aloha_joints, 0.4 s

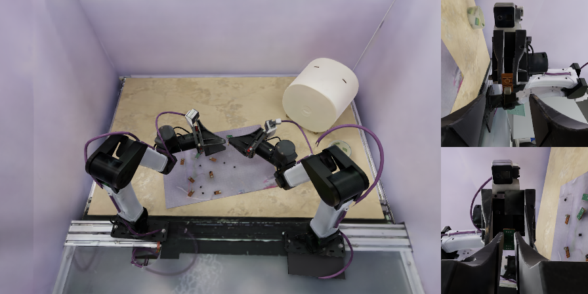R joints 30 103 28 80 -27 85, 303 -8 170, 54 84 6, 12 -1 -99, 12. L joints -21 102 30 75 50 -84, 288 32 169, 33 -94 2, -13 -2 99, 53. Camera -139 -23 915, 48 7 -87, 8 -100 -3
[-0.362, 1.779, 0.524, 1.306, 0.870, -1.467, 0.61, 0.516, 1.804, 0.488, 1.390, -0.479, 1.486, 0.14]

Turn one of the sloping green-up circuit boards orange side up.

[-0.407, 1.786, 0.541, 1.315, 0.809, -1.480, 0.62, 0.515, 1.799, 0.461, 1.433, -0.448, 1.492, 0.00]
